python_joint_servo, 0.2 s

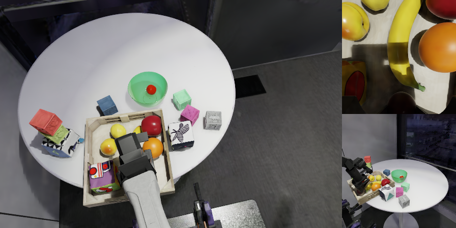R joints 9 95 66 -41 -1 9, 322 62 40, 32 7 -94, 1 -100 -7, 44. Camera 150 1 766, 47 -12 -88, -25 -97 0
arm.servo_j([0.160, 1.664, 1.149, -0.717, -0.014, 0.164])
arm.gripper.move(0.044)

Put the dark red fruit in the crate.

arm.servo_j([0.164, 1.644, 1.143, -0.716, -0.011, 0.170])
arm.gripper.move(0.037)
